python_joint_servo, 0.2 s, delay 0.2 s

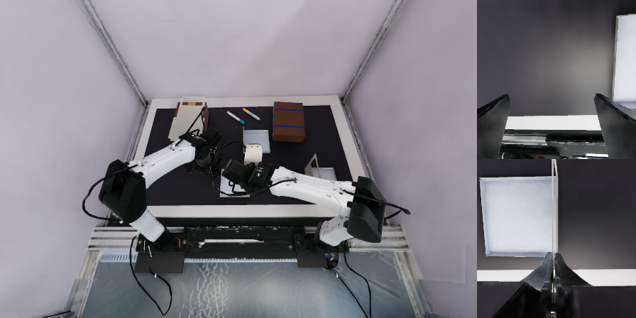R joints 64 89 69 -49 36 57, 215 -36 143, 66 1 -76, 0 -100 -1, 1. L joints -34 97 70 -55 -14 -20, 269 160 87, 25 11 -96, -19 -97 -16, 85. Camera -101 -15 855, 49 3 -87, 1 -100 -3
right.servo_j([1.108, 1.560, 1.210, -0.853, 0.632, 0.999])
right.gripper.move(0.001)
left.servo_j([-0.597, 1.701, 1.229, -0.954, -0.243, -0.356])
left.gripper.move(0.085)

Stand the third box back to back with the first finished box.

right.servo_j([1.117, 1.693, 1.456, -1.019, 0.659, 0.996])
right.gripper.move(0.000)
left.servo_j([-0.555, 1.370, 0.786, -0.192, -0.481, 0.272])
left.gripper.move(0.067)
